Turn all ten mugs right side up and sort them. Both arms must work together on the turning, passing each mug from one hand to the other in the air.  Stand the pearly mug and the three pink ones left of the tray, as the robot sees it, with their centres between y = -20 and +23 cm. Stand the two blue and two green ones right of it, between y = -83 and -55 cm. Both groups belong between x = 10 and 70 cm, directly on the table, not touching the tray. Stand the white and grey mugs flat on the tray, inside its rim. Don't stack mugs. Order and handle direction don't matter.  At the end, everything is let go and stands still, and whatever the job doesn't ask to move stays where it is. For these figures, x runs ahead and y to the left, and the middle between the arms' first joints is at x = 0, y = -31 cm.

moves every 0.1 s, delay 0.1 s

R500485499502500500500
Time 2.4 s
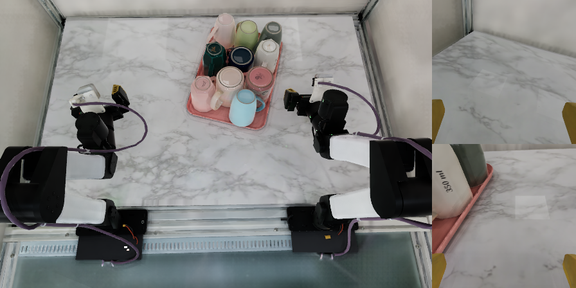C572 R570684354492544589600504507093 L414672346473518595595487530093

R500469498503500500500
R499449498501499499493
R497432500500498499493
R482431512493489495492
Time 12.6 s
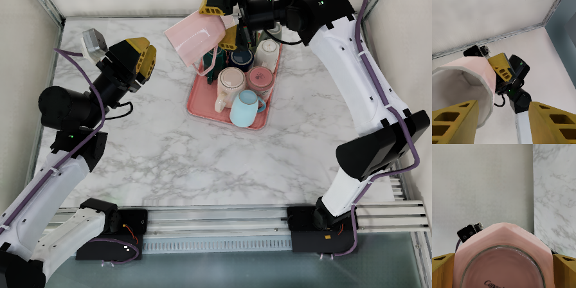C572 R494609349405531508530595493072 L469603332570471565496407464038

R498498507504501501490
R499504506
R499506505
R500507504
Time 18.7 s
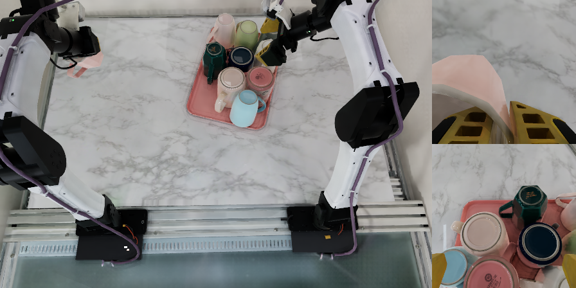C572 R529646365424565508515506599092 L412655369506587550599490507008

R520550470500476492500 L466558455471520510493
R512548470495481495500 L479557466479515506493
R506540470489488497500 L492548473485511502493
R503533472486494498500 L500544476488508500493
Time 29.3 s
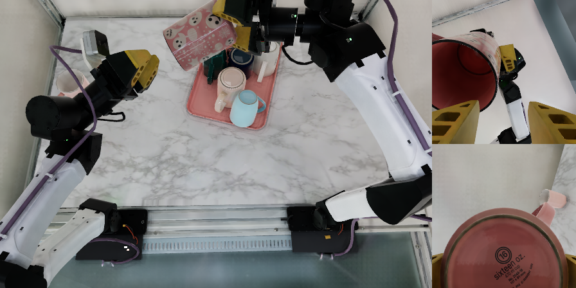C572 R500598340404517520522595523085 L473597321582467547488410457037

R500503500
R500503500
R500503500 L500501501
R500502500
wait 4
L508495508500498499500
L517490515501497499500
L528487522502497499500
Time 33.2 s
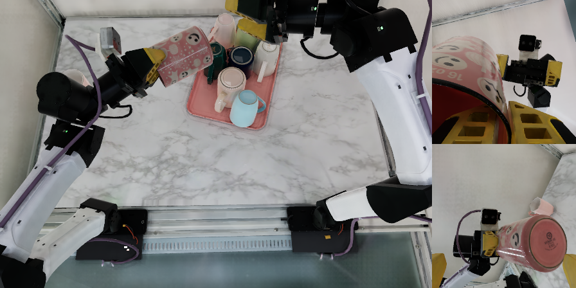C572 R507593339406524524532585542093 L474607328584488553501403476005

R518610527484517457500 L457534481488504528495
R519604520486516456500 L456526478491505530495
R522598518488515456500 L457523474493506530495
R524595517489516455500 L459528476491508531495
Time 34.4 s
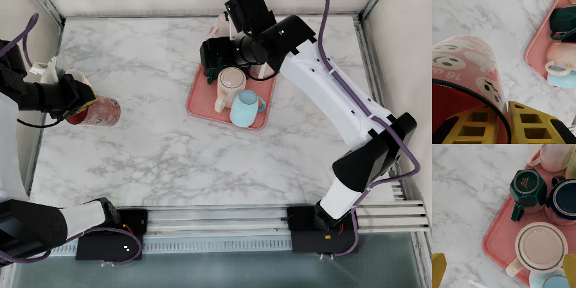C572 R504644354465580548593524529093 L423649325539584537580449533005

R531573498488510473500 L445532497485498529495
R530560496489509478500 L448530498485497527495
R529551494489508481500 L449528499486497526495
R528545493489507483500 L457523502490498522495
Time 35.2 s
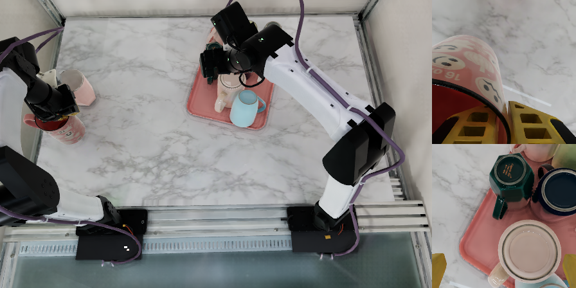C572 R505654356476584548596512526093 L400669325498599510590497544005

R528543491488507484500 L495529500
R527540490488506485500 L497525499499501501495
R524529489490505488500 L497520498
R519516489493504491500 L497513499
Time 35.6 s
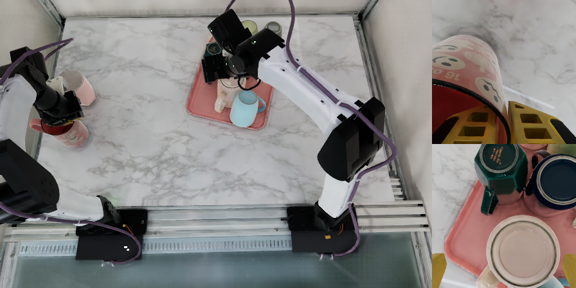C572 R507662356484588545597506523093 L399677324497600508589499545005

R514506489495503494500 L497508498500501501495
R510503492496502496500 L497505498
R506502493497501498500 L497504497
R503500496 L498504497
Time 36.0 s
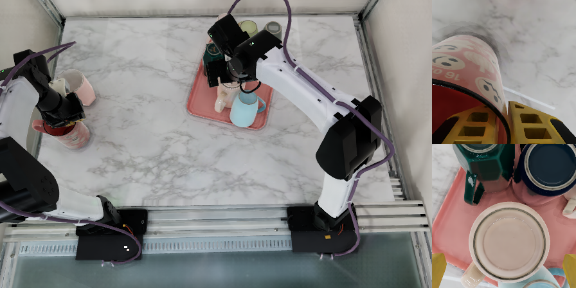C572 R511665354491591542598500521093 L399679325497600509590499544005

R501499498 L498504497
R500498499 L498504496
R499498500 L498504496
R499498500 L498503496
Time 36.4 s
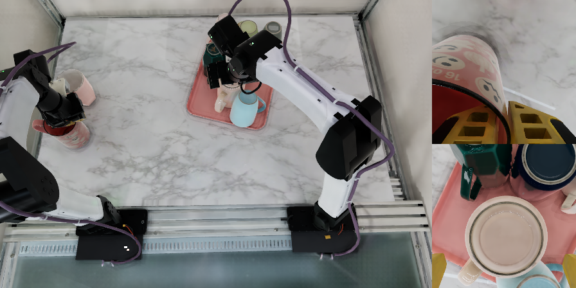C572 R511665353492591540598499520093 L399679325497600509590499544005

R499498500 L498502497
R499498500 L498502497
R499498500 L498502497
R499498500 L498502497
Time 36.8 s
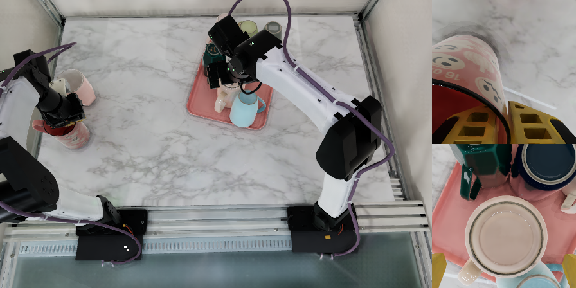C572 R511665353492591540598499520093 L399679325497600509590499543005

R499498500 L498502497
R499498500 L499502497
R499497501 L499502497
R499497501 L499502497
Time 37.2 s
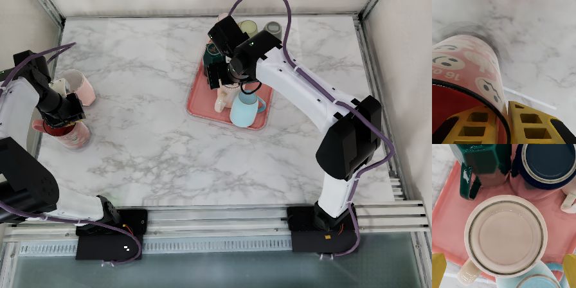C572 R512665353492591540598499520093 L399679325497600509590499543005

R499497501 L499502498
R499497501 L499502498
R499497501 L499502498
R499497501 L499502498
R499497501 L499502498
R499497501 L499502498
R499497501 L499502498
R497503507502500502500 L499502498499499501533
R496508513503499503500 L499502498499499501533
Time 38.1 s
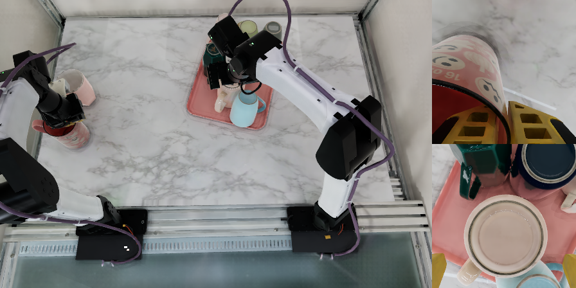C572 R512665353492591540598499520093 L399679324496599509590499544010

R496520515502500503500 L502501499499499499524
R496531514 L507498503
R496535510500499500500 L507497504501501497500
R496537508498498499500 L507497504501501497500
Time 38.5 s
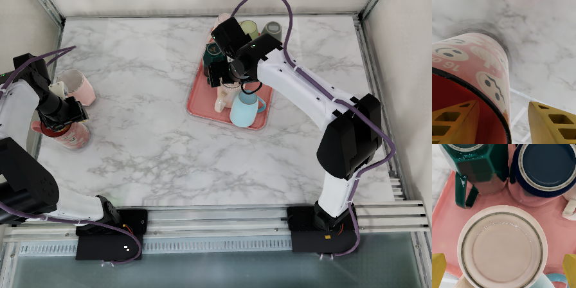C572 R512669356491590542598501519093 L397680323493600507589503545037

R496532506498498498500 L506497504
R497529505497498498500 L504497504
R497526503497498497500 L504497504
R497523502497498497500 L504497504
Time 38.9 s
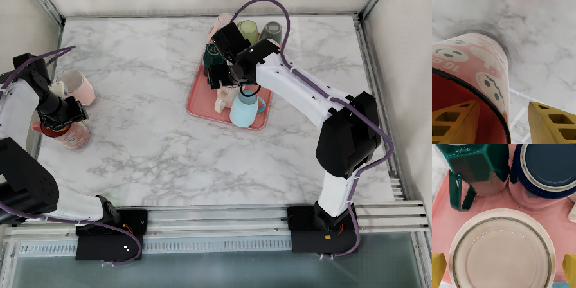C572 R512672357490590543598502518093 L397680323494599508589502545037

R498522501497498497500 L504499502
R498522501496498497500 L503500500
R498522501496498497500 L502501498
R498522501496498497500 L501501498
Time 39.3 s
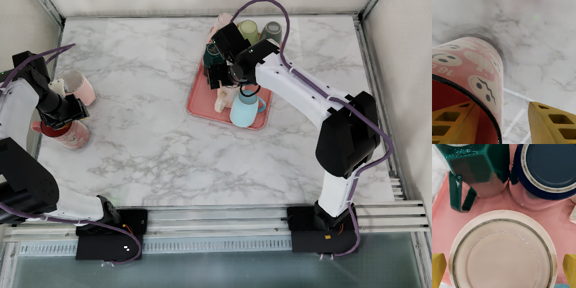C572 R512673357490590543598502518093 L398679324495599509590501544037

R498518501497498498500 L500501498
R499509501 L500501498
L500500498
hold
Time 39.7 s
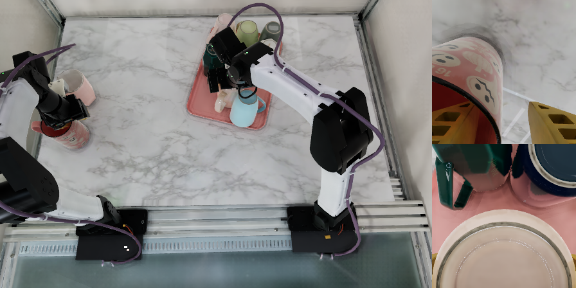C572 R511678357492591540598500520093 L398680324495599509590501544037

hold
hold
hold
hold
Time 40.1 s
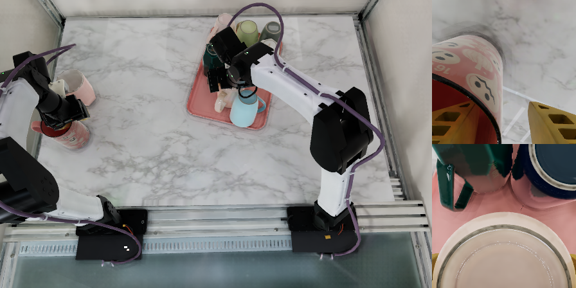C572 R511678357491591540598500520093 L398680324495600508590501544037

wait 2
R500499499500500500460 L500494499
R500499499500500500460 L500489498
R500499499500500500460 L502474497499499499500
R500499499500500500460 L504462496
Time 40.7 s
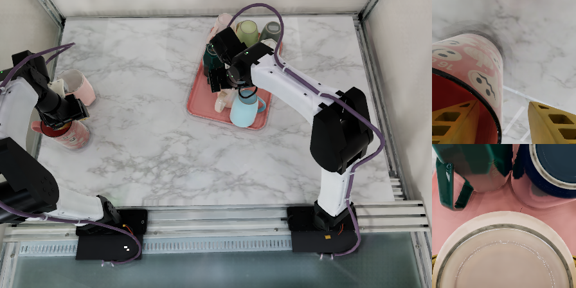C572 R511678357491591540598501520084 L398678324495600508590501544037

R500499499500500500460 L513454498501500493500
L523453498502500488500
R501492499 L539454501503501480500
R501485498499500499490 L552455504505501473500
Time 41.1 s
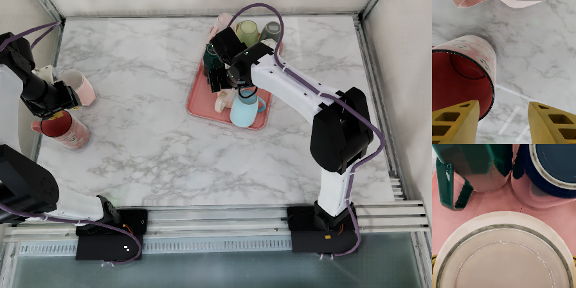C572 R511678357491591540598501520084 L400664327500599512589494545037

R498460498499499504490 L561455508506502468500
R495435499500498510490 L566456510507502465500
R488409499505497525490 L567454513508502464500
R483392499510496538490 L568452514509502463500
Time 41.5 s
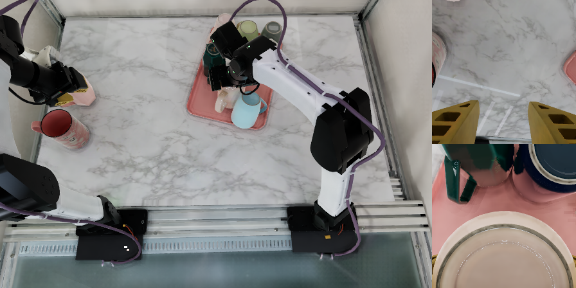C572 R511673356488593536598504521084 L415648331526594522585467541037

R484390492510496547490 L567449515509502462500
R483389489510495553490 L566447516508502461500
R481396488509495556490 L564446518507502461500
R477403490508494557490 L563445520507502461500
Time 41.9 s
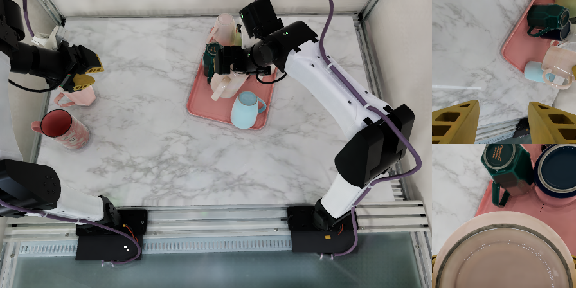C572 R512653353458583536591537520084 L433634336555578530570437534037

R475403491509493558490 L562436520511503462500
R475395491511492560490 L561426522517503462500
R477385491514492562490 L559417523522503463500
R479375490517492563490 L558410519525503463500
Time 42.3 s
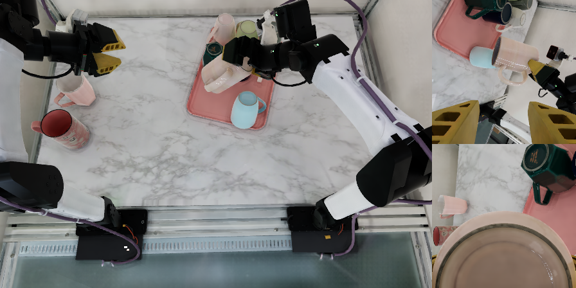C572 R511643351428560534567573512084 L452620342578554532545416531037

R482377489517492561490 L555422517521503465500
R485381486517492559490 L552435519517502468500
R489394484515493552490 L547456518511502474500
R493404481514494546490 L544471514507502480500
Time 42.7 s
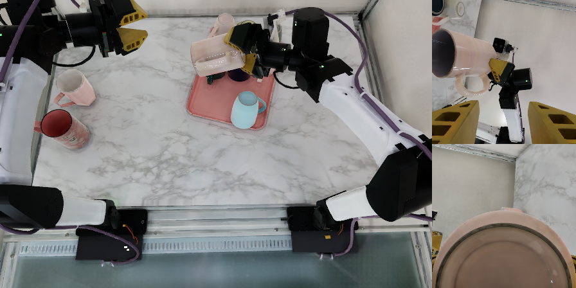C572 R507632352411525537529595506084 L468605347590525536518404523037

R497414481514495536490 L531476506507502486500
R498422481516495527490 L516478503509500492500
R498426482518495519490 L504483505509498496500
R499433483519495514490 L500488504509498498500
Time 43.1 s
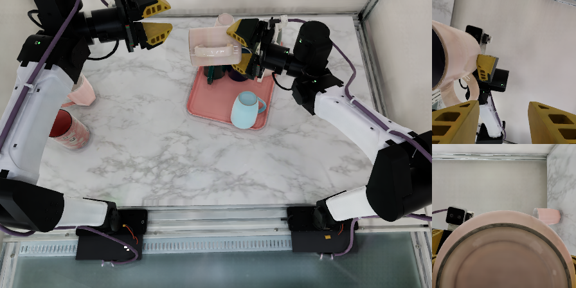C572 R506627352408504538505600500084 L479602348594514532506403525037

R500439484519496511490 L498491504509498498500
R500443485519496510490 L498491504509498499500
R500444485519497509490 L498492504509498499500
R500445485519497509490 L498493504509498499500
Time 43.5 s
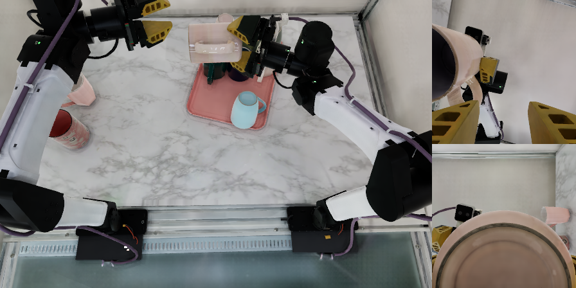C572 R506624351407500537501600500084 L479601348594513532505403525037

R501448487518498508490 L499493504508498499500
R502452489517499507490 L499493502507498499500
R502460492515499506490 L499491501507498500500
R501470496512500504490 L499492500505499500500
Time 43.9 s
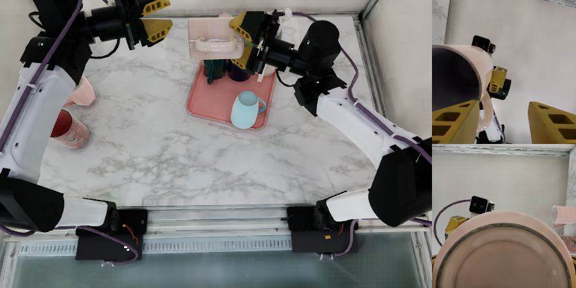C572 R506617348407494535496600508084 L479601350594511533504402521037

R500482500508501503490 L499493498503499500500
R500492502504501501490 L499494497
R500499503 L499495497
R500501503 L500496497
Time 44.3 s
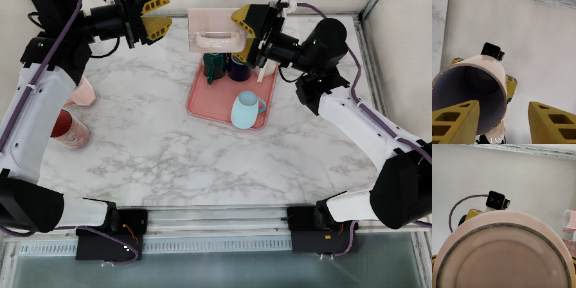C572 R506610347407487533493598517084 L479600350593510535504402519037

R500502502 L500498498
R499504502
R500504502
R500504502
R500504502
R500504502
R500504502
R500504502
R500504502 L511500503501499500500
R500504502 L522500505502497500500
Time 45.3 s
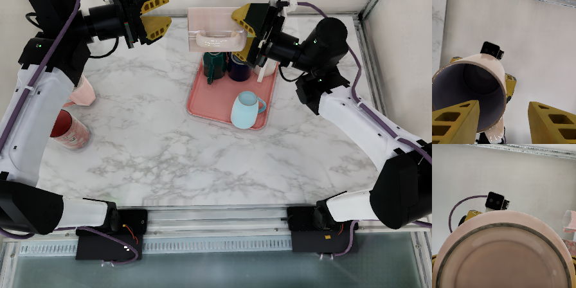C572 R506610347407487533492598517084 L479599349593510535504402518037

R500504502 L536500503
R500503502 L543501503
R500503502 L536504504499499500500
R500503502 L528506507498499500500
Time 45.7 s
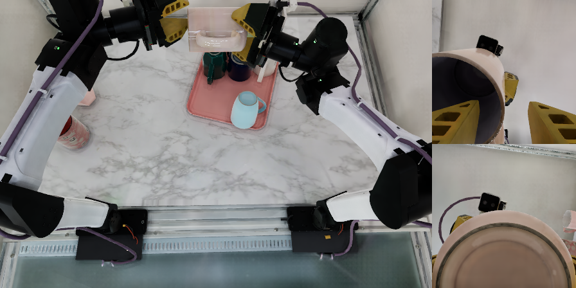C572 R506610347407487533493598517084 L490598347594510534505401514037

R500502501 L515506511
R499502501 L509506512
L505504511
L505503510
